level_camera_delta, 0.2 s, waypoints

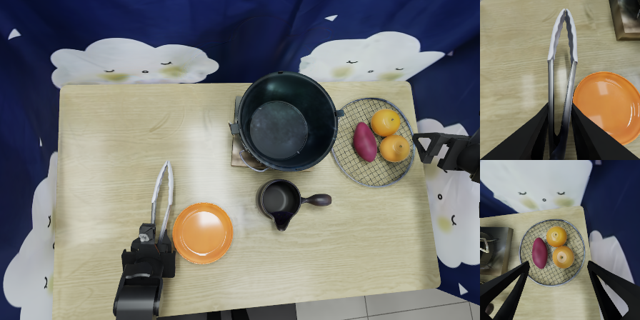R 503 557 137, -6 82 57, 100 8 -2, 92. L -121 659 -77, 1 81 59, 100 3 -5, 32. Camera 733, 10 98 15, 99 -10 0

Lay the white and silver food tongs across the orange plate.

R500500500500500500501 L546504479497510497483
